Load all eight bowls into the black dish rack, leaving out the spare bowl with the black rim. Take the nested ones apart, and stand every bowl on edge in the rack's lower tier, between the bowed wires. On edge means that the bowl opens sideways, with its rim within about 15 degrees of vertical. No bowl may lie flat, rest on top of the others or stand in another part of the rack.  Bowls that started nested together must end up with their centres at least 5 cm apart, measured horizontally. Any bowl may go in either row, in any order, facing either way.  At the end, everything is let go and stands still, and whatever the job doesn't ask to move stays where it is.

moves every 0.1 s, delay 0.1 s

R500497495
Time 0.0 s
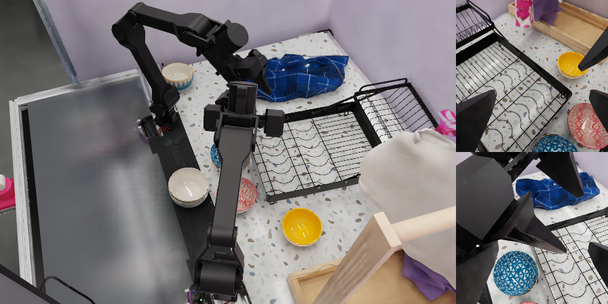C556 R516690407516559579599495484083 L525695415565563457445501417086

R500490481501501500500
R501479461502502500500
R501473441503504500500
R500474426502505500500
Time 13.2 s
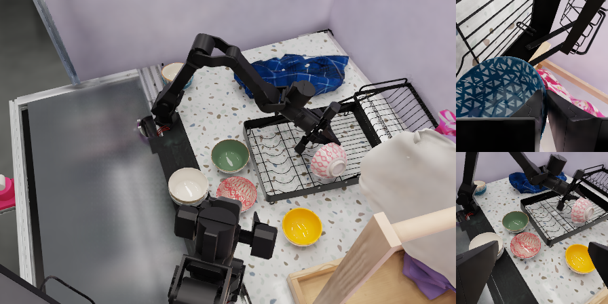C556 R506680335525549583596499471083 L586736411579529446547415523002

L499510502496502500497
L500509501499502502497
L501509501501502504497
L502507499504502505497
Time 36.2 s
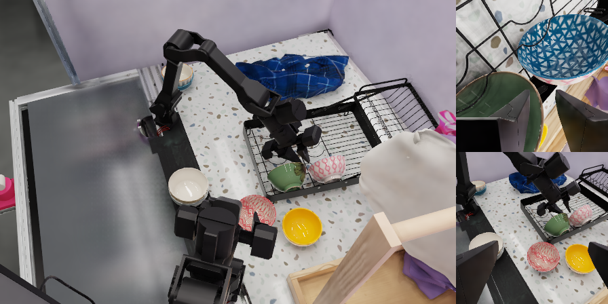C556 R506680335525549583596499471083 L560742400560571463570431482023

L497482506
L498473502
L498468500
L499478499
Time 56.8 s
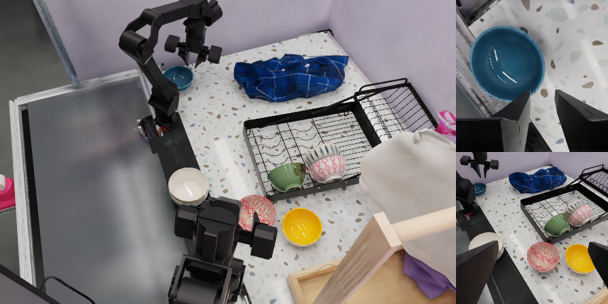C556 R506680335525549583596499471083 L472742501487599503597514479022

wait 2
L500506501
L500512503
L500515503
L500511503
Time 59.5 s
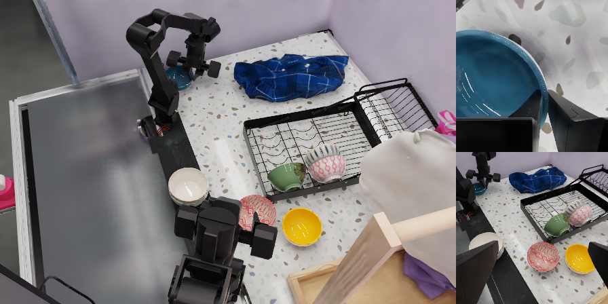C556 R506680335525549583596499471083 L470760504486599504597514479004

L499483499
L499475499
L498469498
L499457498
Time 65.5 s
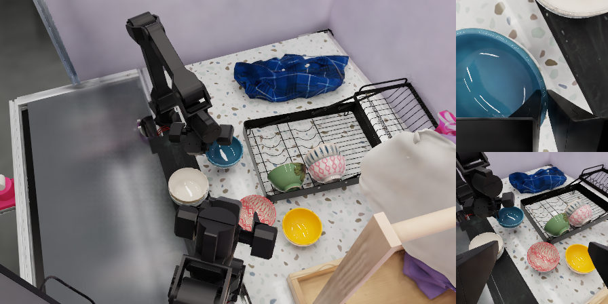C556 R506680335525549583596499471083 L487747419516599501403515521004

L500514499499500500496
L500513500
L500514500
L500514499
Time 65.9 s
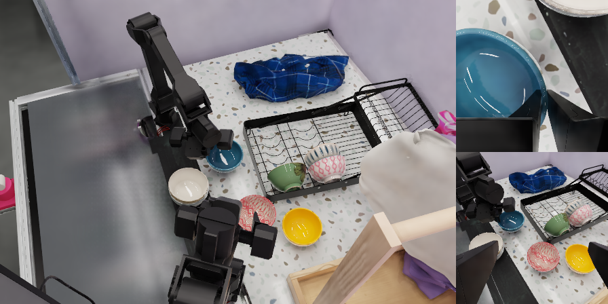C556 R506680335525549583596499471083 L487752419516599500403516521004

L500514499499500499496
L500513499
L500513500
L500509500
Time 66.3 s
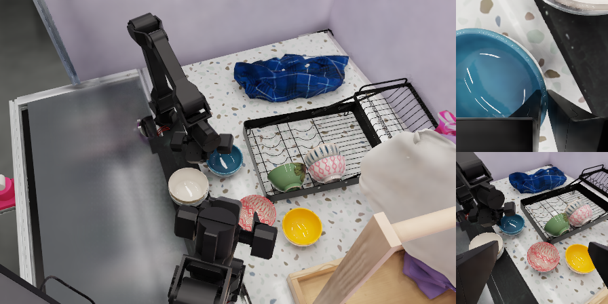C556 R506680335525549583596499471083 L487757418517599499404517521004

L500506500
L500506500
L500504500
hold
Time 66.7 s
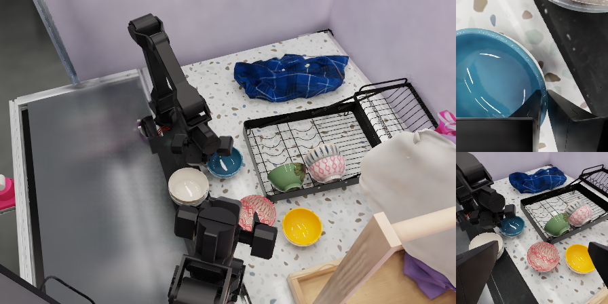C556 R506680335525549583596499471083 L487760418517599499404517521004

L500500500500500500519
L500500500500500500519
L500500500500500500517
hold
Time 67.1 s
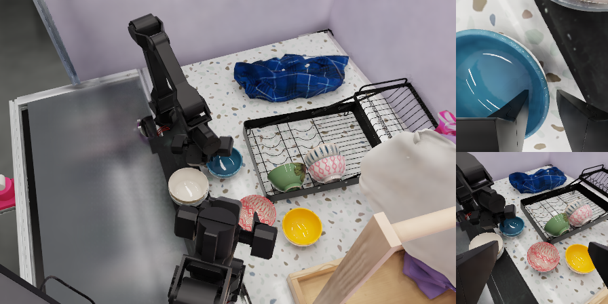C556 R506680335525549583596499471083 L487760418517599499404517521024

hold
hold
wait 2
L499497500
L499495500
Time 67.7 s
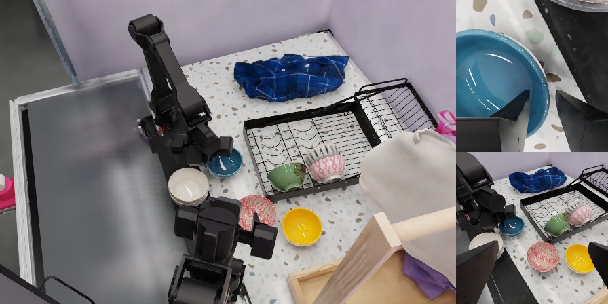C556 R506680335525549583596499471083 L487760418517599499404517521023

L499491500
L498489501
L498482501
L498477501
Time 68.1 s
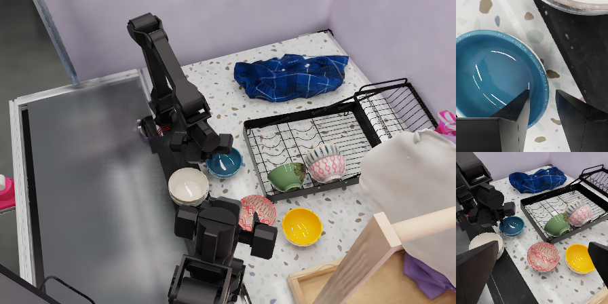C556 R506680335525549583596499471083 L486756418517599499404517521023

L499485500
L499495500
hold
hold
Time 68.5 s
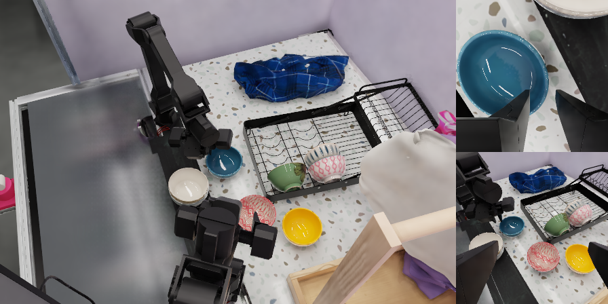C556 R506680335525549583596499471083 L486751418517599499404517521023

hold
L500501500498499499500
L500502499493496498500
L500502497487492496500
L500502494480488494500
L500502492475485493500
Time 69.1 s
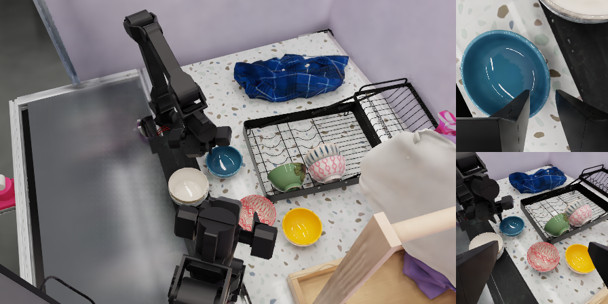C556 R506680335525549583596499471083 L486752418522597489403523511023

L500501492472485493500
L501499492469485494500
L500498492468485495500
L500497493469487496500
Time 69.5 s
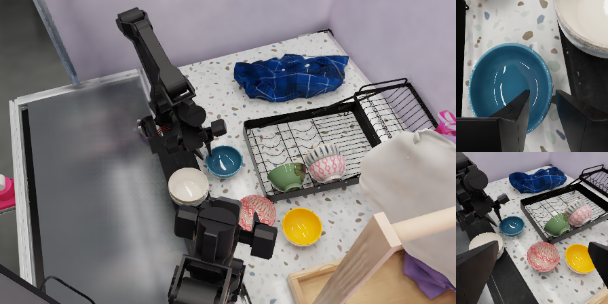C556 R506680335525549583596499471083 L486753414536584459407530480023

L499497494471490498500
L499497495475492499500
L499497496480494499500
L499498498488497499500
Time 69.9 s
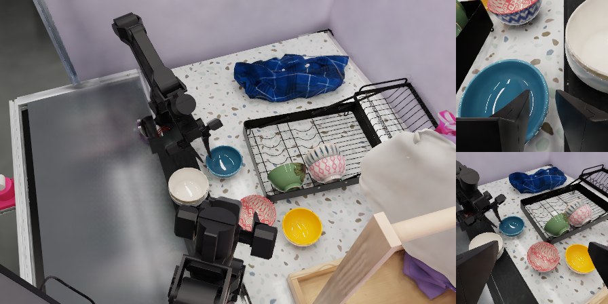C556 R506680335525549583596499471083 L486752410545563437412520457023

L500500500495499500500
hold
hold
hold
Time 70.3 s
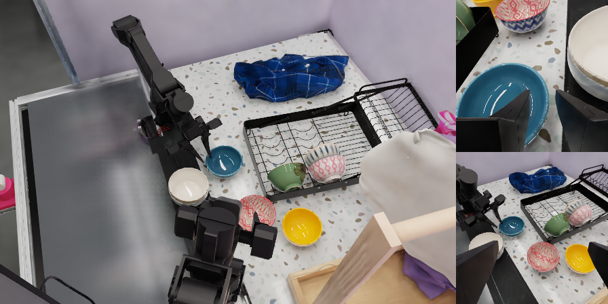C556 R506680335525549583596499471083 L487752410547558434413517453023

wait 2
L502502495
L504504490
L506504487
L504503490
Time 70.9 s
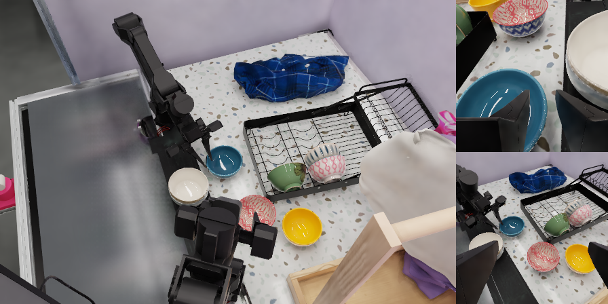C556 R506680335525549583596499471083 L487752407547557433413517454023

L504503492
L504505492
L504508493
L504511495
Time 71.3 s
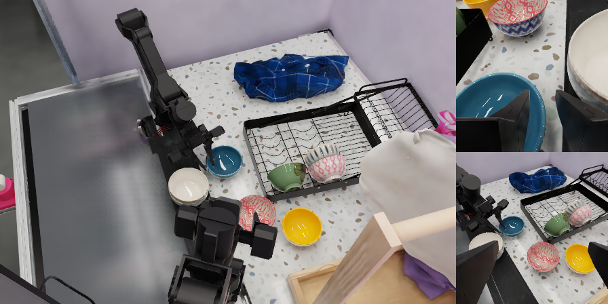C556 R506680335525549583596499471083 L489754404547558433413517454023

L503512498
L503513499
L502511500
L502508500
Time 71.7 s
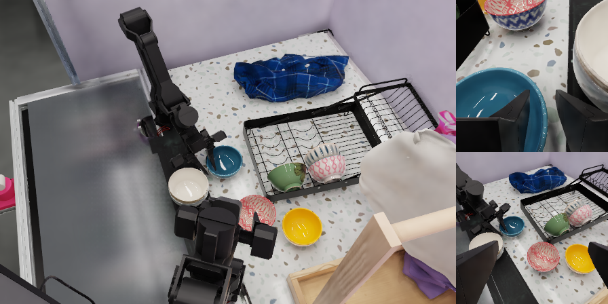C556 R506680335525549583596499471083 L490759403547558434413517453023

L500504500500500500476
L500502500500500500476
L500500500500500500490
L500500500500500500494
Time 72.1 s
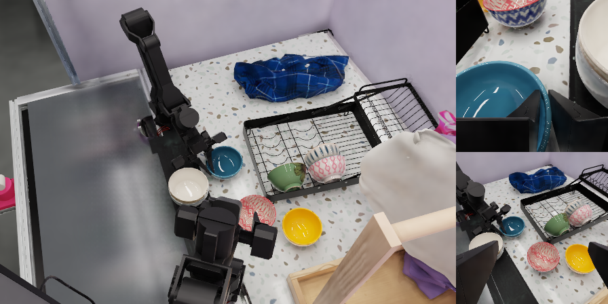C556 R506680335525549583596499471083 L490760403547558433413517453006

L500501501500500500494
L500500500500500500494
L500497501
L500493500
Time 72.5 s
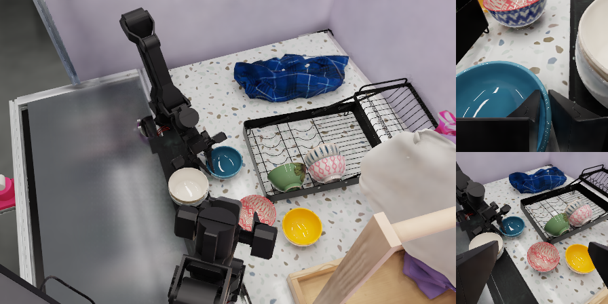C556 R506680335525549583596499471083 L490760403547558433413517453006

L500489500
L500484499
L499478501
L499473501
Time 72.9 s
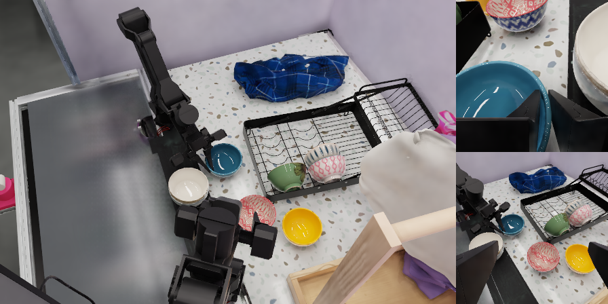C556 R506680335525549583596499471083 L490756404547558434413517453006

L500463502
L499456502
L499452502
L499453503
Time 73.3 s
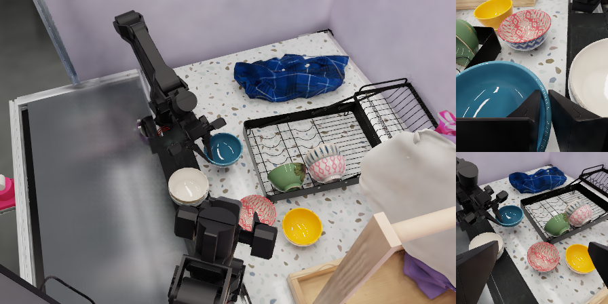C556 R506680335525549583596499471083 L489742404547558434413517453006

L499472502
L500489500
hold
hold
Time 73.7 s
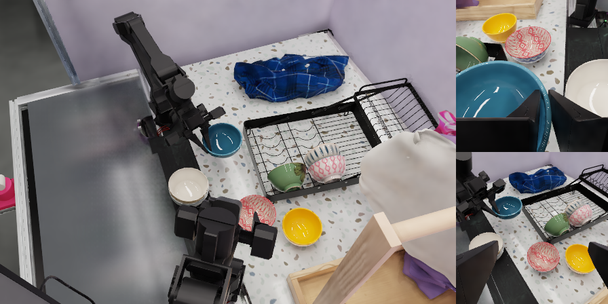C556 R506680335525549583596499471083 L489733405547558434413517453006

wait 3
L502498499498499502494
L504498499497497504494
L506496499495494506494
L507495499493492507494
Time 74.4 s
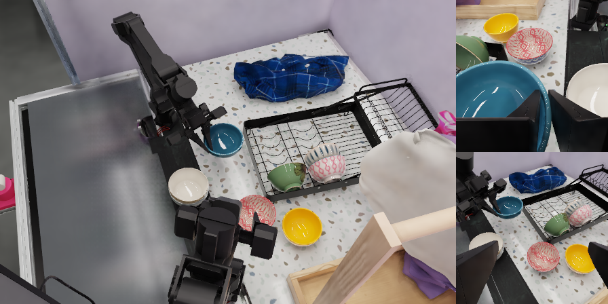C556 R506680335525549583596499471083 L490732404547558433414513450006

L509495499492490509494
L511494499491489511494
L514493499490488512494
L515492498488487513494
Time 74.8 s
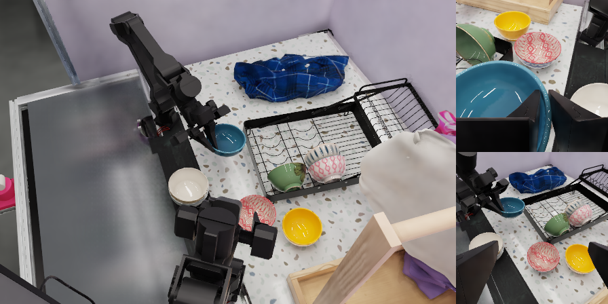C556 R506680335525549583596499471083 L494730404549557434422496438006

L516492498486485514494
L518492499485484515494
L520492500484483515494
L522491500484483516494
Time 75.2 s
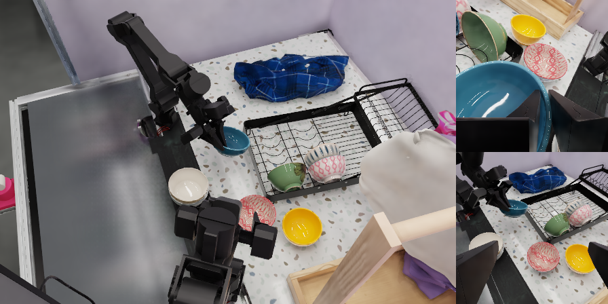C556 R506680335525549583596499471083 L501727403552555435441469426006

L523491501483483517494
L524491502481482517494
L525492503481481518494
L526491504481481518494
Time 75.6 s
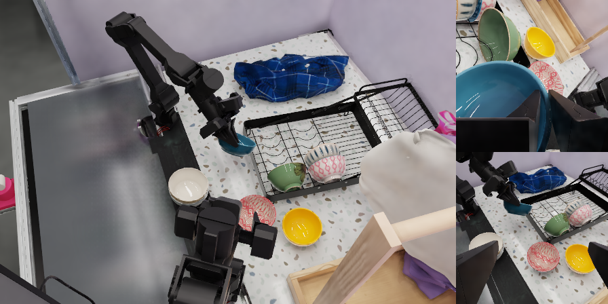C556 R506680335525549583596499471083 L510723403556553437471441425006

L526492505480482517494
L527493506479481517494
L528493507479481517494
L528493508479482516494
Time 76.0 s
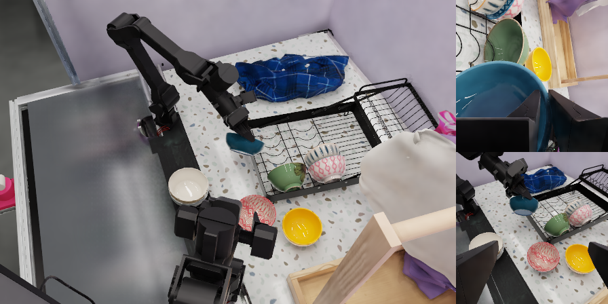C556 R506680335525549583596499471083 L521720404561551439508420441006

L528493510479483516494
L527494511480483516494
L527494511480483515494
L526496512480484514494
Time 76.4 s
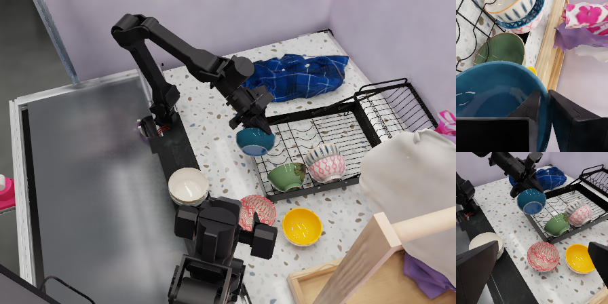C556 R506680335525549583596499471083 L533717408565549442539413471006

L525496513481485513494
L523496514482486512494
L522497513483487511494
L520497513483488510494
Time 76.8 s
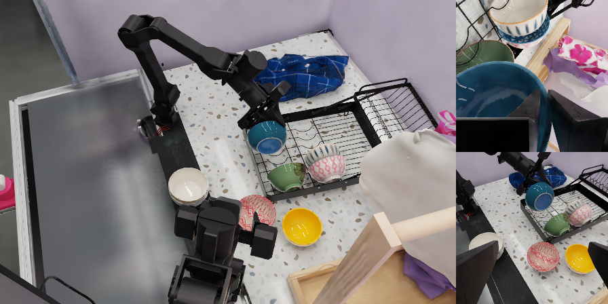C556 R506680335525549583596499471083 L543715413569547445557418503006

L518498512485489509494
L516498512487490508494
L514498511488492507494
L512498509490493506494
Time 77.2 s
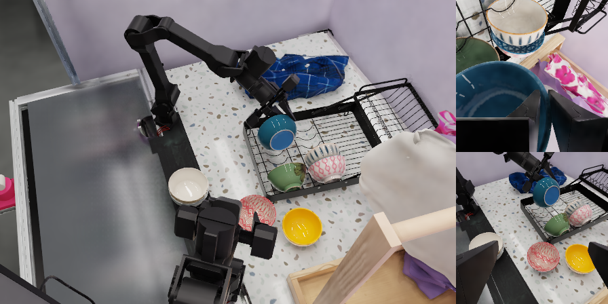C556 R506680335525549583596499471083 L550715418572545447565429528006

L509499507492495504494
L507498504494496503494
L503500502497498502494
L501499501
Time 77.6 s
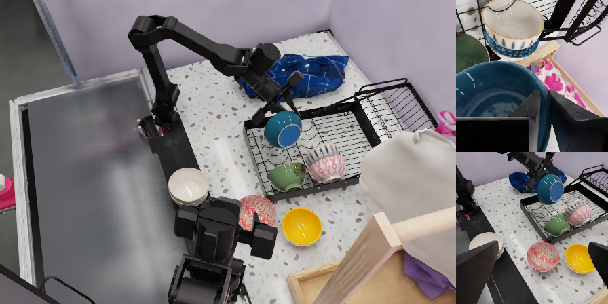C556 R506680335525549583596499471083 L554714421573544448566436539006

hold
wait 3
L501505499
L502512498499500500494
L502516497498500500494
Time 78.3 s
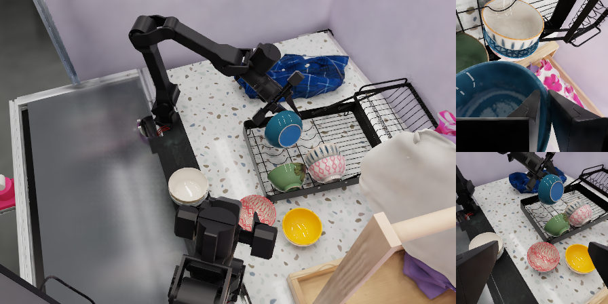C556 R506680335525549583596499471083 L554715420574544448566436540006

L501514498
L502512498499501499494
L502513498
L502515498499501499494
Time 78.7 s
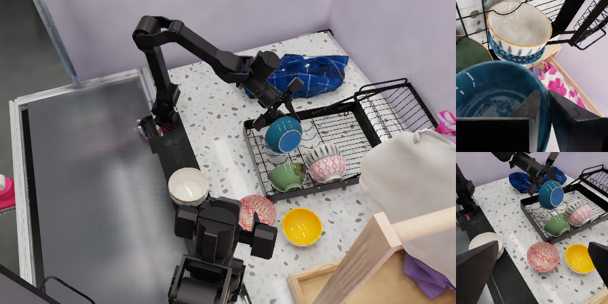C556 R506680335525549583596499471083 L555721419574542447566437541006

L502512498
L502512497
L502512496499500500494
L502515496
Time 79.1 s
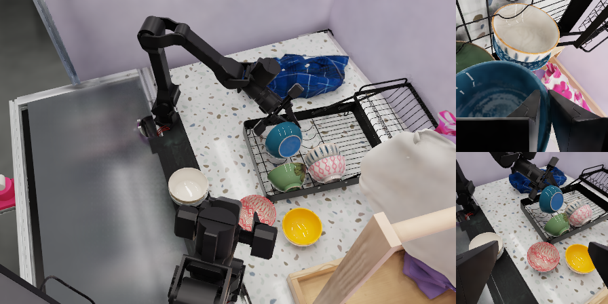C556 R506680335525549583596499471083 L556726418573541446566436540006

L502512497
L502511496
L502512495
L502514494
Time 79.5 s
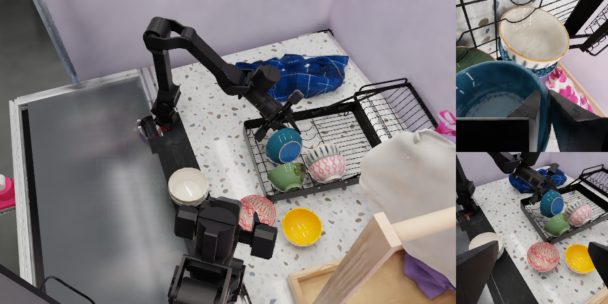C556 R506680335525549583596499471083 L556730416573541446566437541006

L502512496
L502511496
L502512495
L501509496
